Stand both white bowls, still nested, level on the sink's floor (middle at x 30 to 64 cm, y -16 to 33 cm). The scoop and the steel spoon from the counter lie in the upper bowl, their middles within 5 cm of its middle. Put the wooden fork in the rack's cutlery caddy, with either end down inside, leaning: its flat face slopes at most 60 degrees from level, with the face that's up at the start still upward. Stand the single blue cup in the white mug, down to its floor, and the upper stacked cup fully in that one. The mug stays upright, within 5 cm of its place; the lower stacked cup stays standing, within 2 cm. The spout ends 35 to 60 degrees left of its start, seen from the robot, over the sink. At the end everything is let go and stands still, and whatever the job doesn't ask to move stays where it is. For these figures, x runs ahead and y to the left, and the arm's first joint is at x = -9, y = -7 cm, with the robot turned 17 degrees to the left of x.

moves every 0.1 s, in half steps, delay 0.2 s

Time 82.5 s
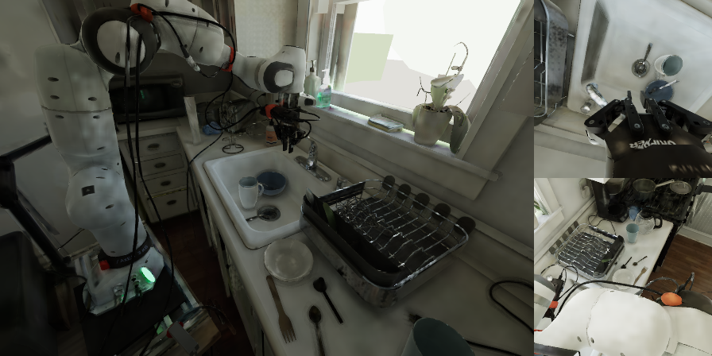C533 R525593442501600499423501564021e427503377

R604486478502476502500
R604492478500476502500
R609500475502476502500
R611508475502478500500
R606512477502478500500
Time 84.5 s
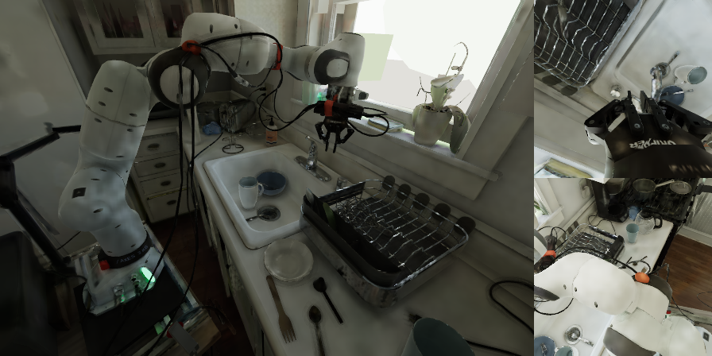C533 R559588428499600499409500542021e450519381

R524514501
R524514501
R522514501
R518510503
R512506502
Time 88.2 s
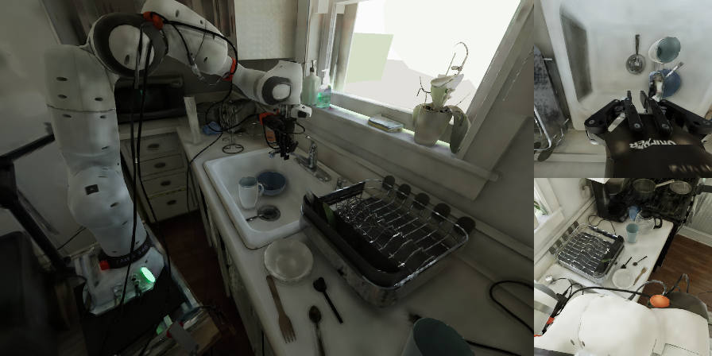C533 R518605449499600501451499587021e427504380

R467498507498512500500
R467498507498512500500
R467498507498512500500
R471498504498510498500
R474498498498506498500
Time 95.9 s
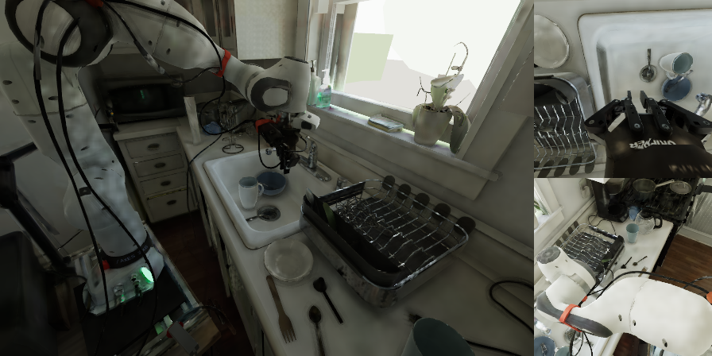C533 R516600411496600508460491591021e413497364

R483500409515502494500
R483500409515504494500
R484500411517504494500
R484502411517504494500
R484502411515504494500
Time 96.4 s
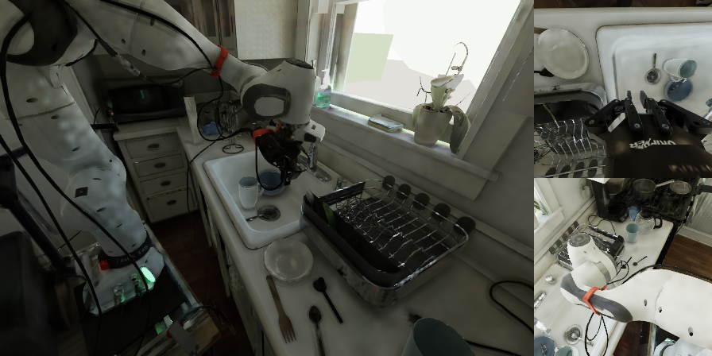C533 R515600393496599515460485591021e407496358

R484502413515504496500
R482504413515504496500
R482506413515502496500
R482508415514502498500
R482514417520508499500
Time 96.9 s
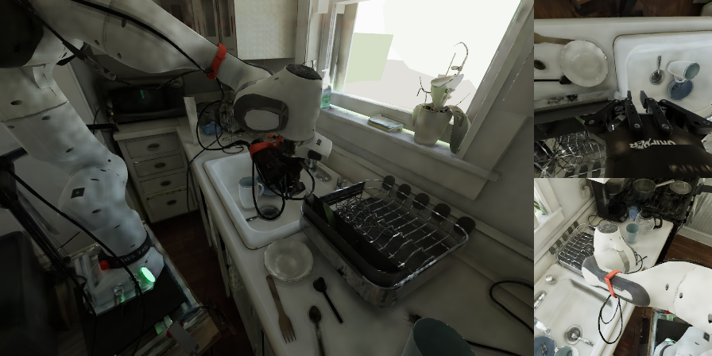C533 R515600375497598521461479590021e404496354

R484518417524514499500
R485522419527516498500
R488530417527518498500
R489536420527520498500
R493542422526520500500
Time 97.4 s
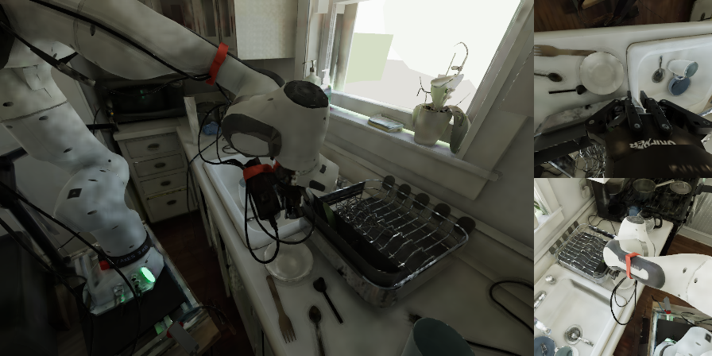C533 R513602358500594534467468589021e404496350

R497546421526522502500
R499548419526522502500
R504546418524522501500
R508546412524520501500
R510542413522520501500
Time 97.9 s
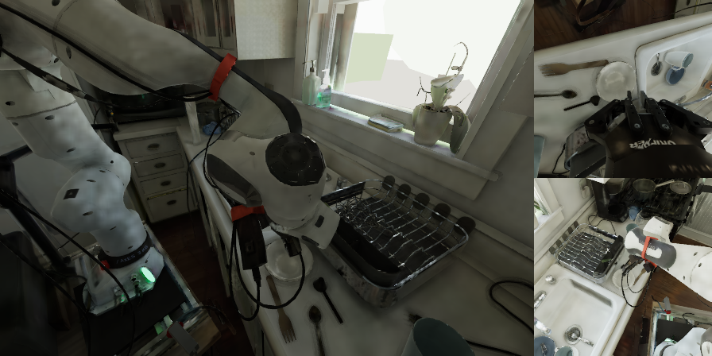C533 R512609343505587549478453585021e409497349

R512540417520518501500
R512534433514516500500
R517538452510512501500
R519540468508508501500
R520540477506506503500
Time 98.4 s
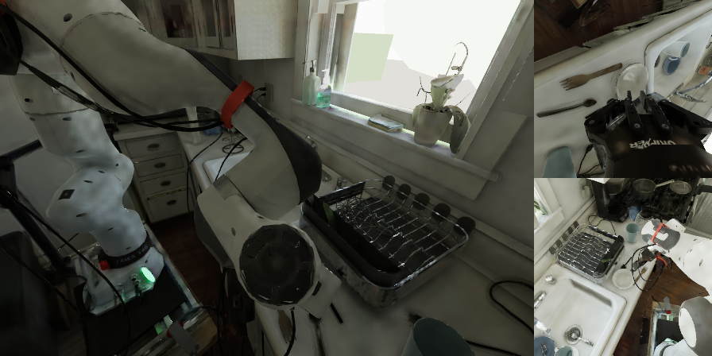C533 R512615330511580559487442580021e420499348

R518538476504506503500
R515532478502506502500
R513528478502506500500
R513524480
R511522481502506500500
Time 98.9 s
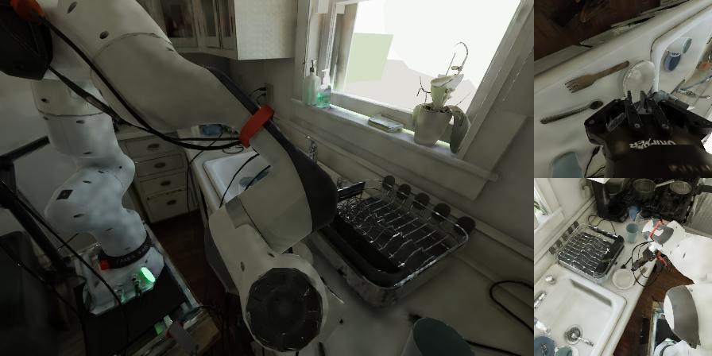C533 R515620328512578561488440579021e428502349

R511522481502506500500
R508518485
R506514487
R504510488
R503506490
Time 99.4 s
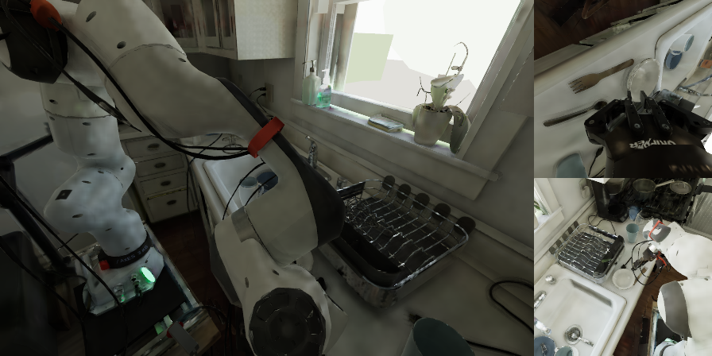C533 R516623326513577562489439578021e432504349

R503504492
R501504494
R500502498
hold
hold
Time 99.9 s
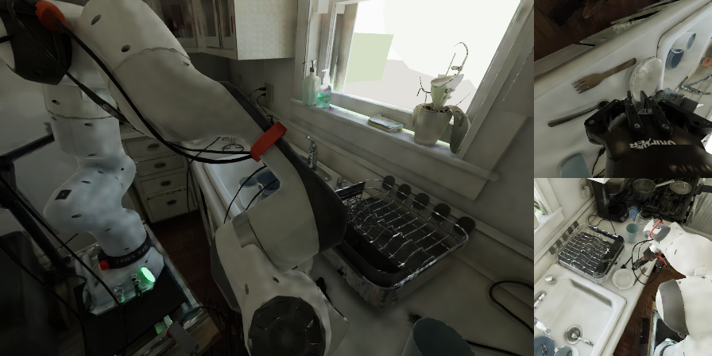C533 R517624325514577562491439578021e433504349

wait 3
R502514512
R505526521
R505532525
R501536522
R499536518
R500532514
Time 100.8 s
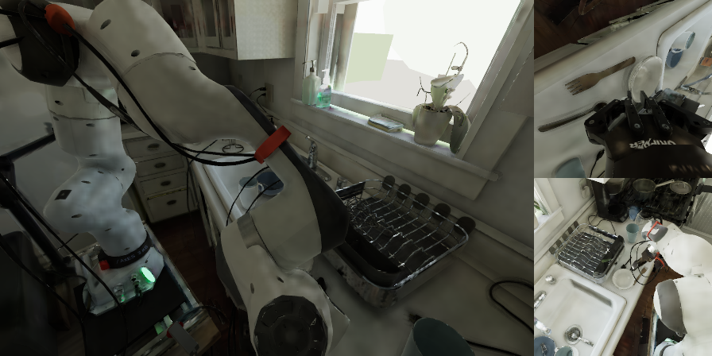C533 R518626328513576564490437577021e435505349

R499524510
R497522510
R497522510
R496522512
R498524514
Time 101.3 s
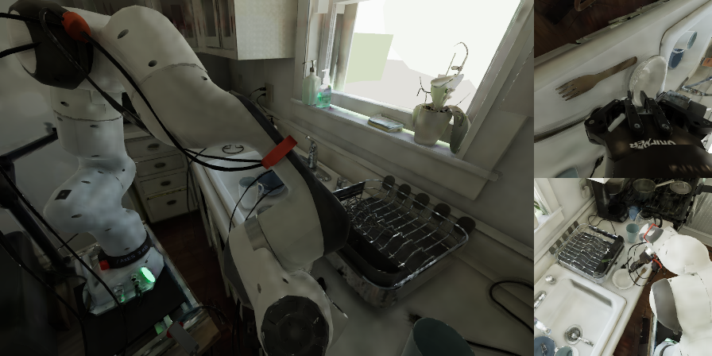C533 R518629330513576564490437577021e437506350

R496522512
R495518507
R495514503
R496510501
R496510501
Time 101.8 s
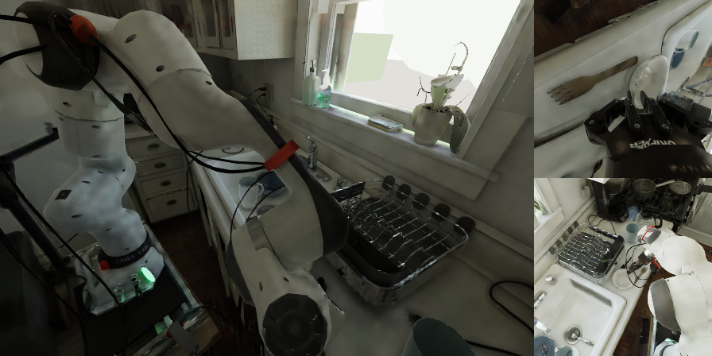C533 R519631332513576564490437577021e438507350

R493508503
R493502503
R496498501
R498492500
R498490500
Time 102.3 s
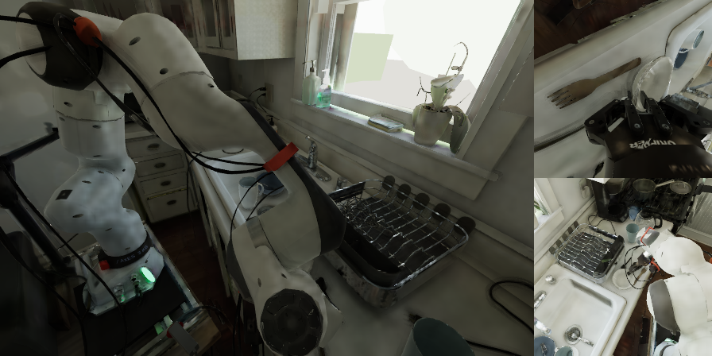C533 R518634332513577562491439579021e438507351

R498490500
R498494500
hold
hold
hold
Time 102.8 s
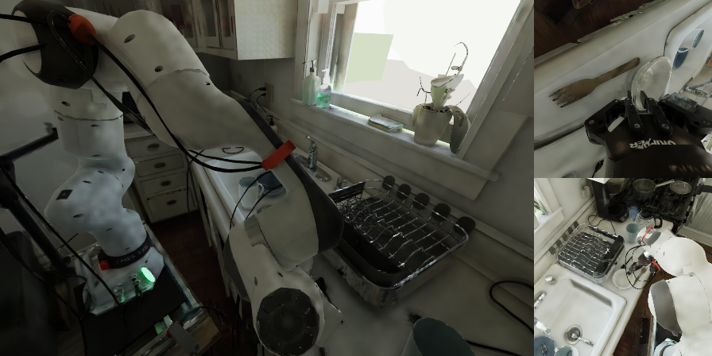C533 R518632332514577562491439578021e437506351

hold
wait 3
R500502500500498502478
R500502500500498502478
R500500500500498502481
R500500500500498502491
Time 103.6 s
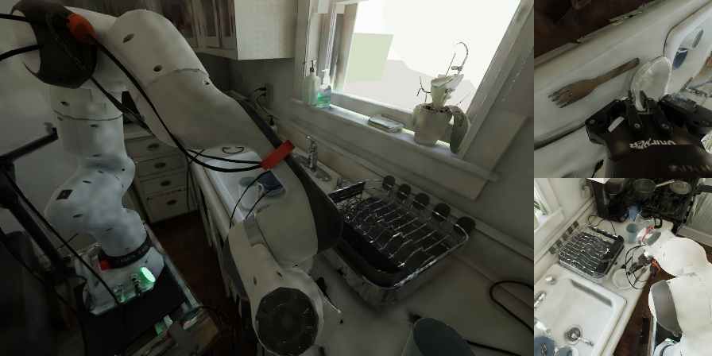C533 R518632332514577562491439578009e437506351

R500500500500500502493
R500500500500500502493
R494480497500500502493
R487460494
R477428509500492502493
R468400528502486500493
R466388554506474501493
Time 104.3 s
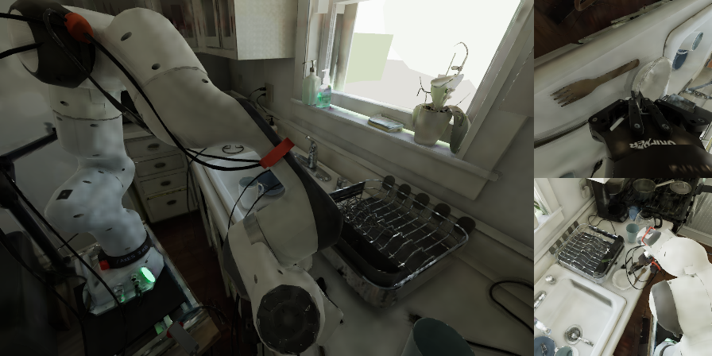C533 R517631331512579561489440579007e434505351

R464386572508464501493
R465402576508456501493
R471418575506452503493
R478432572504450503493
R482440570502446500493
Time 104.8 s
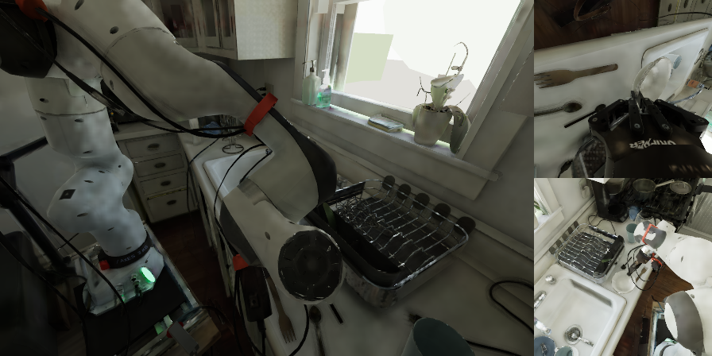C533 R511615341496578563470440574007e425501351

R482446570502444500493
R482446570504444501493
R481446574504444501493
R483448576504444501493
R483450580504444501493
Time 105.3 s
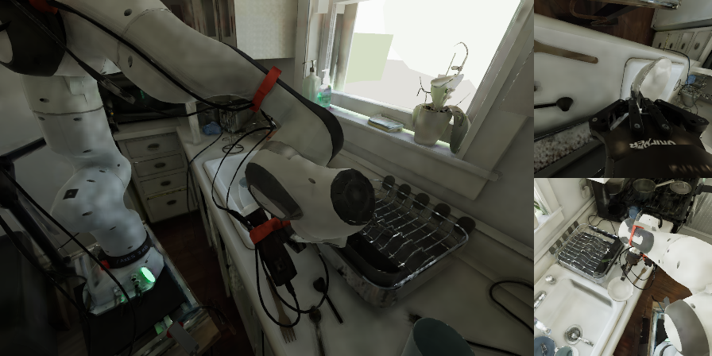C533 R507608355475578557447439559007e425500354

R482450584504444501493
R487460561504460503493
R487462561502460502493
R487464565502460502493
R488468557502464502493
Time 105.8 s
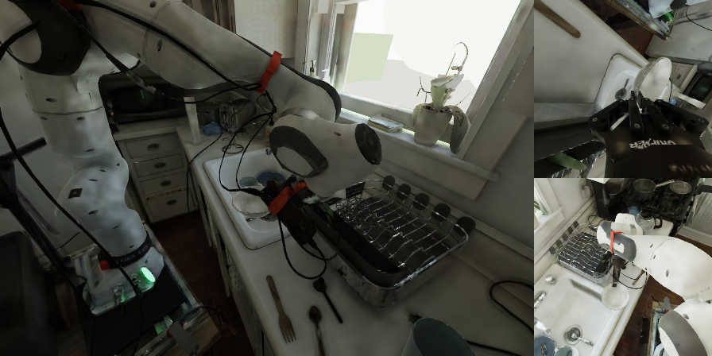C533 R504602370459578547431440540007e425500358

R488470567502462502493
R490472573501458504493
R491476565503464505493
R496482572501460504493
R497488576501458504493
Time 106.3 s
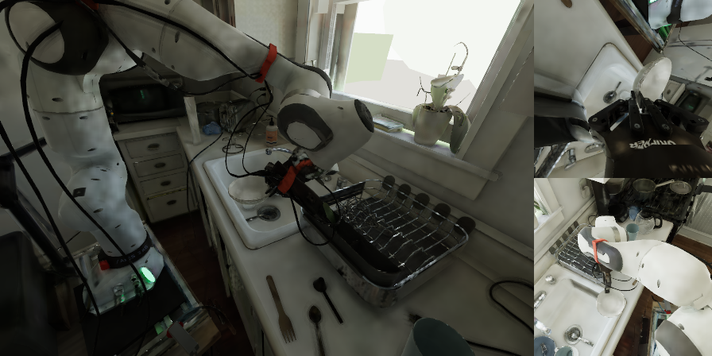C533 R501599384449578535423440522007e426501361

R501490567501462504493
R504502571501460506493
R508510574501458506493
R510512560501462506493
R514524561499462506493
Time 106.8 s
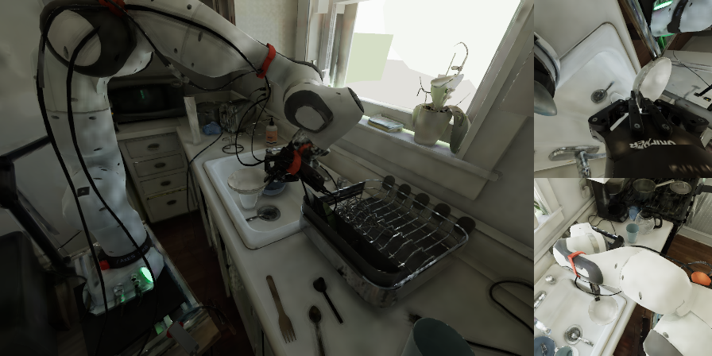C533 R500599398442579522420440503007e430503368

R518536559499460506493
R519536553499462506493
R521548549501462506493
R524558546501464506493
R527564540501466506493
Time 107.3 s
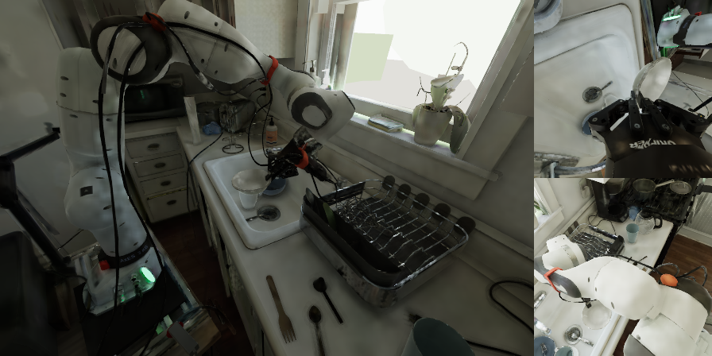C533 R501607410439579508421440484007e437509376

R529574536499468506493
R532582533499470504493
R534586533502472502493
R534590529502476502493
R533592525502478502493
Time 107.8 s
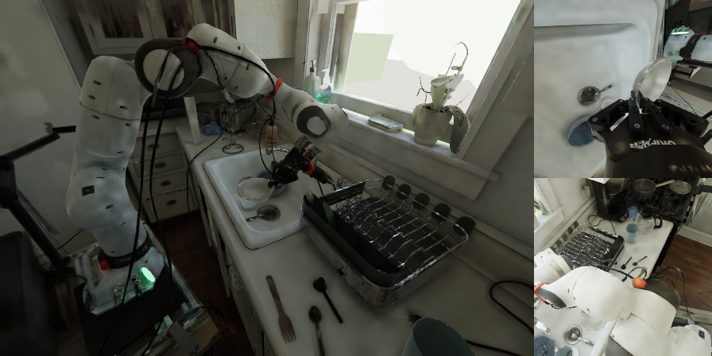C533 R504621416437578495427439470007e446517384

R531594523502480500493
R529594520502484500493
R528594518502486500493
R526594518502486500493
R524596516502488500493
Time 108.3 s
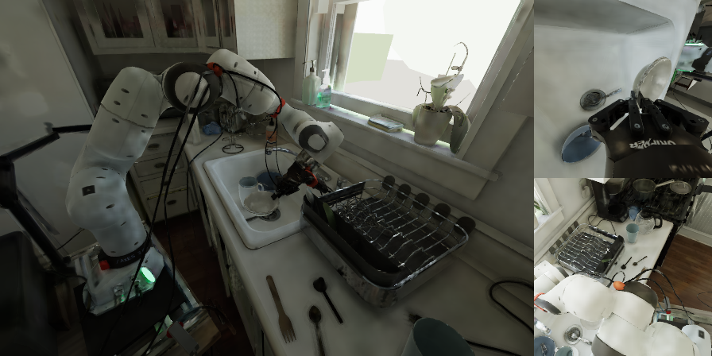C533 R508639420438578488431439462007e453527390

R522596513502490500493
R520592513502494502493
R517568510
R517558508504496503493
R517548508
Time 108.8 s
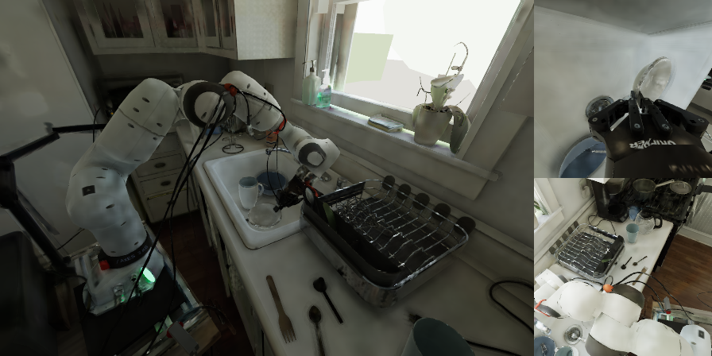C533 R510657421440578484432439458007e458537394

R515542508
R513538508
R511534508
R509528505
R509524505
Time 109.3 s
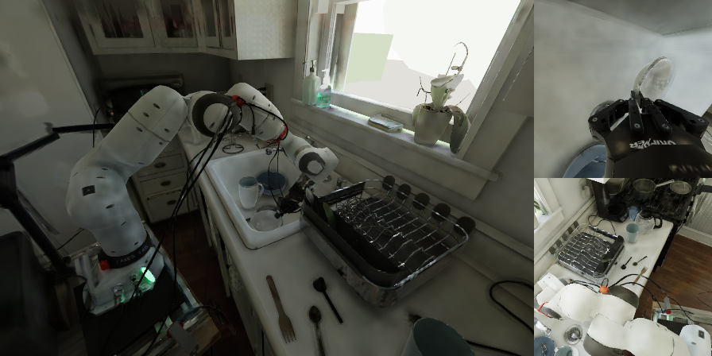C533 R511665422440578483433440457007e461543395

R509522505
R509522505
R507522507504500503493
R507516505
R505510505
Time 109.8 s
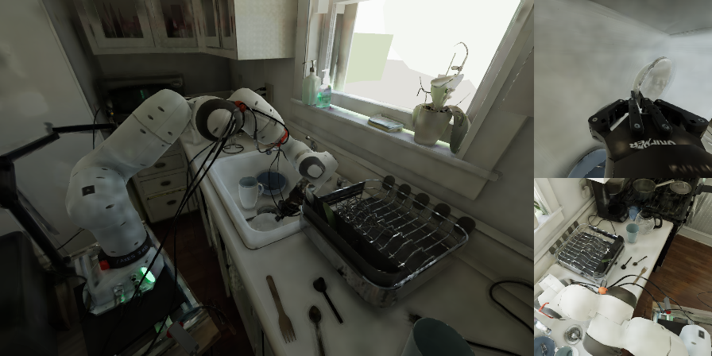C533 R512668422440578483433440457007e462546396

R505506505
R505504505
R506502503
R506502503
R504502501
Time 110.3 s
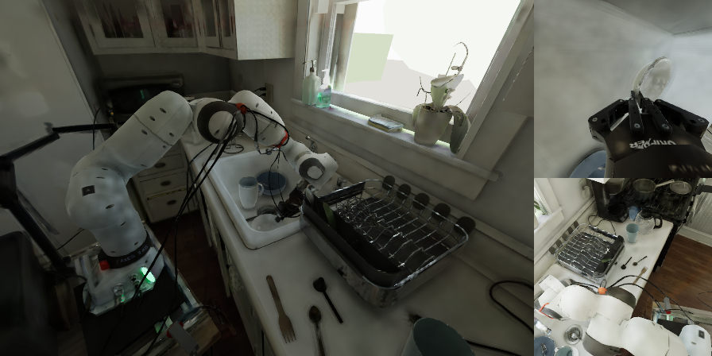C533 R512669422440578483433440457007e463547396

hold
hold
R496498501
R496496501
R496494501
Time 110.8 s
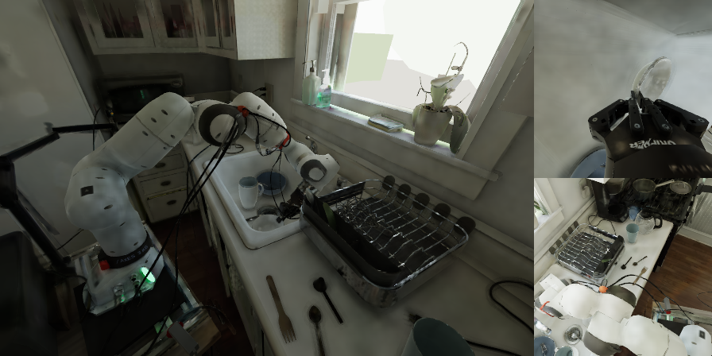C533 R513670422440578485433440456007e464548395

R496496499
R498496498
hold
hold
hold
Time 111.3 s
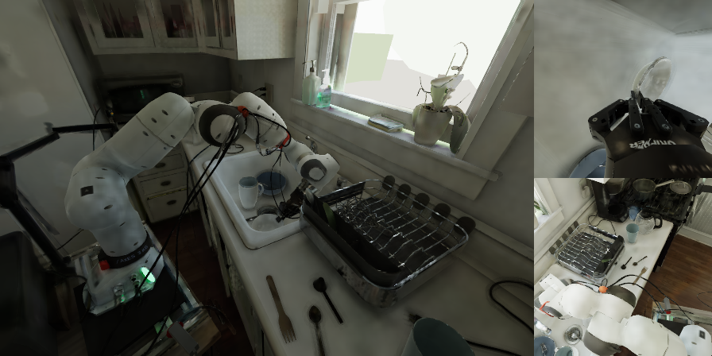C533 R512670423439578485434440456007e464549395

R500516498
R498530498
R500540498
R502544500
R506540503
R509536505
R511530506503500494493
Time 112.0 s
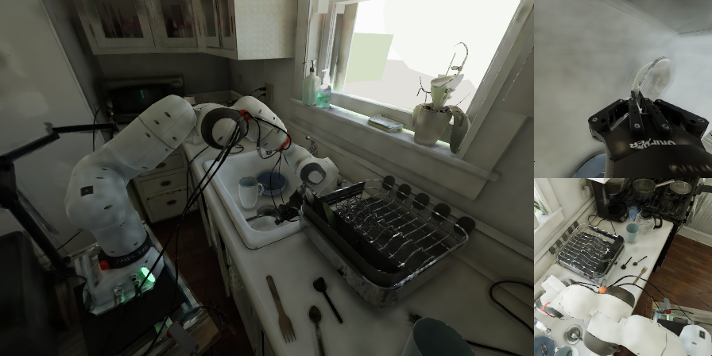C533 R511674422438576483435438457007e464551395

R511528506503500494493
R509528505503500494493
R509530505
R509524507
R509520507
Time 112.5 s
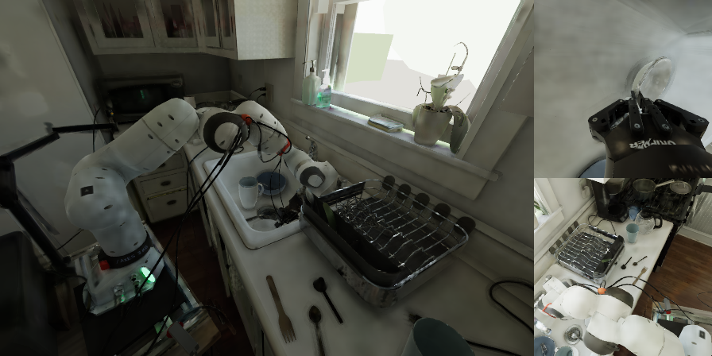C533 R511678422438577483435438457007e465554396

R509514507
R509512507
R509512505
R507512505
R508512503
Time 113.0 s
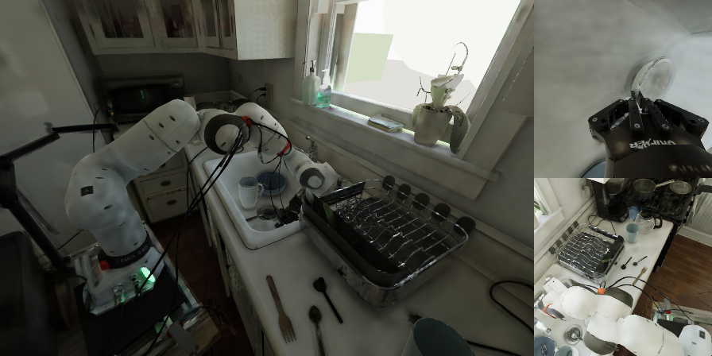C533 R511679422438577483435438456007e465555396

R506512503
R504510501
R502508500
R500508500
R498506498
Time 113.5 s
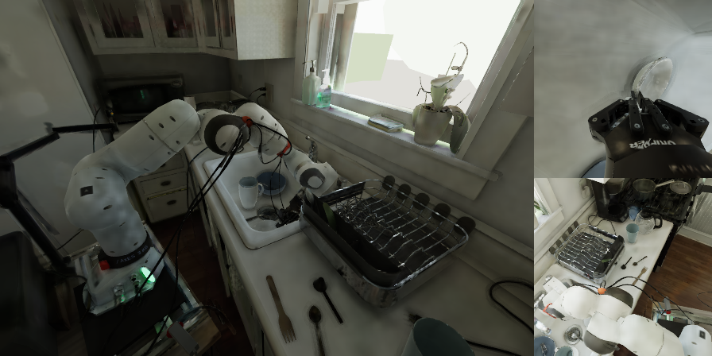C533 R513679423439578484434440456007e465555396

R498506498
R498506498
R498506498
R498506498
R498506498
R498506498
R498506498
R498506498
R498506498
R498506498
R498506498
R498506498
R498506498
R498506498
R498506498
R498506498
R498506498
R498506498
R498506498
R498506498
R498506498
R498506498
R498506498
R498506498
R498506498
R498506498
R498506498
R498506498
R498506498
R498506498
R498506498
R498506498
R498506498
R498506498
R498506498
R498506498
R498506498
R498506498
R498506498
R498506498
R498506498
R498506498
R498504498500500500540
R498504498500500500540
R496504497500500500539
R492496497500500502529
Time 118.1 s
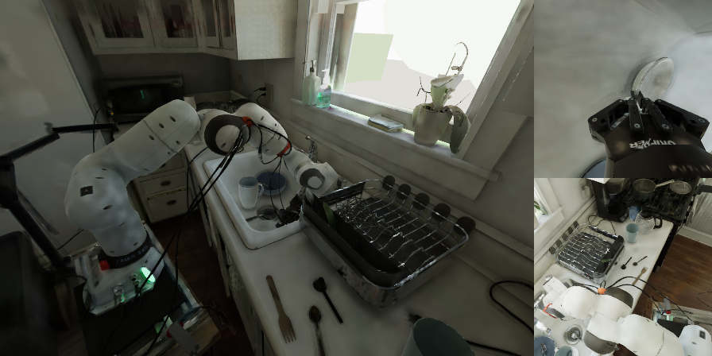C533 R513681423441579485433441456017e465555396

R498466500505500497520
R506446503508500489511
R494422497509508479500
R473394490508516473500
R446370480506526469500
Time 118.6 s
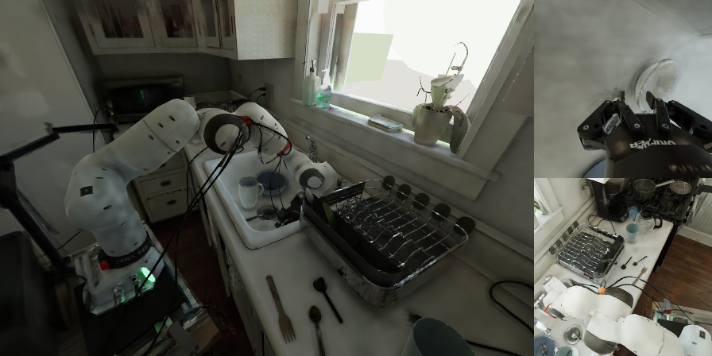C533 R516679423445582486430445454047e463549395

R421356475505534464500
R421384477501530476500
R409386473501532476500
R409390471502538472500
R409384469503542466500
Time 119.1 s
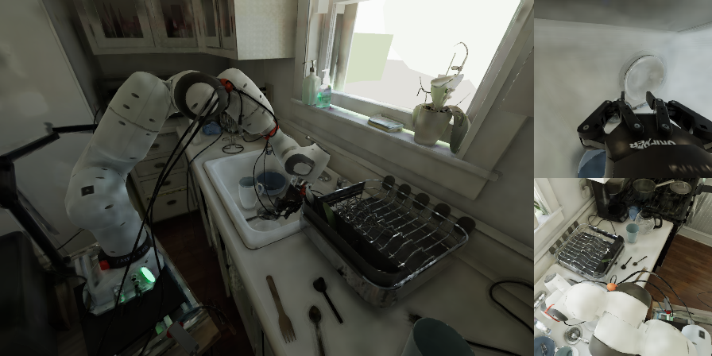C533 R512662422461592495416462461047e451525389

R406372466503544462500
R409370461505546462500
R412374453506546460500
R426398449505548468500
R439420449505552477500
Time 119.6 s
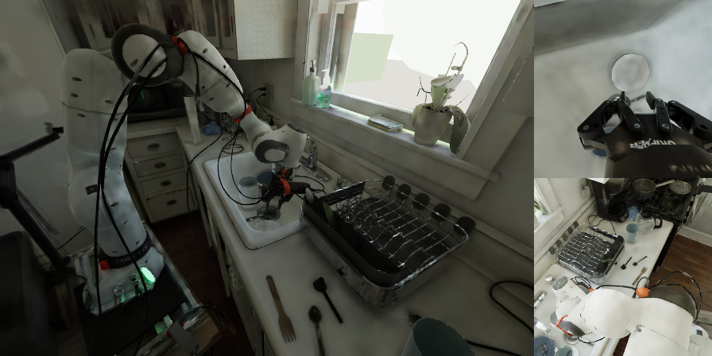C533 R504644418485599503403486481047e431506379

R454444455506556485500
R467460461505558491500
R475470466507560493500
R480474467507562495500
R485474466507562495500
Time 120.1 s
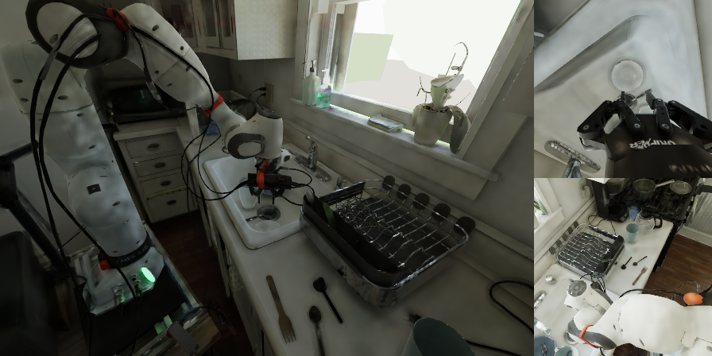C533 R500634411499600508401498511047e416498367

R487474462507562497500
R490474460507562497500
R491476460507562497500
R492476458507562495500
R492478458507562495500
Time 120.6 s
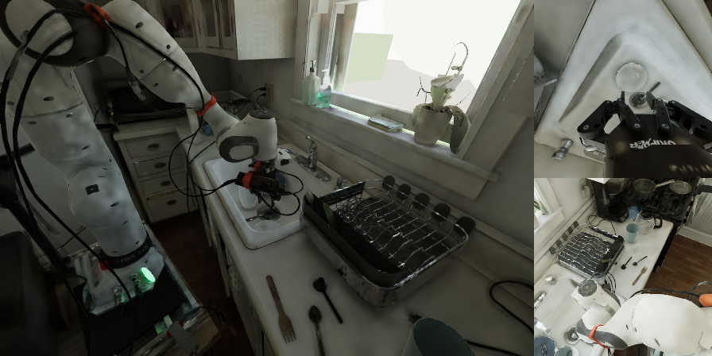C533 R501632406506599510411501545047e411497363

R491480460507560495500
R491480460507560495500
R491480462507562497500
R491482462507562497500
R493482463507562495500
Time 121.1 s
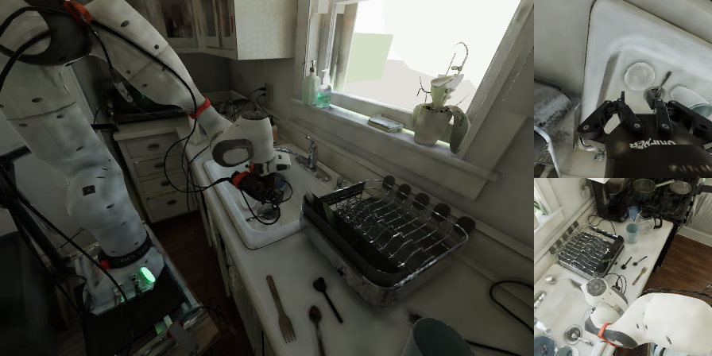C533 R503630399514599510431503573047e408496360

R495482463507562495500
R493484461509562495500
R493484461509562495500
R502484442507556495500
R511484425503552492500
